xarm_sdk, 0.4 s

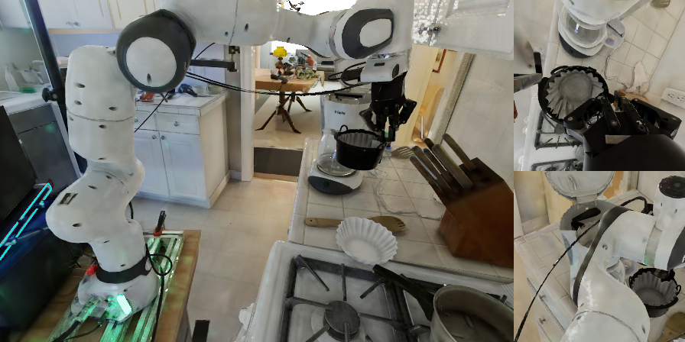R 682 156 249, 24 5 -97, 97 7 24, 23. Camera 330 -486 492, 1 88 -48, 100 -1 1
arm.set_servo_cartesian([682.0, 156.4, 249.1, 165.9, -1.9, 94.7])
arm.set_gripper_position(221)

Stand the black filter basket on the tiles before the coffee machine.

arm.set_servo_cartesian([694.4, 160.8, 195.7, 168.1, -3.1, 91.7])
arm.set_gripper_position(2)
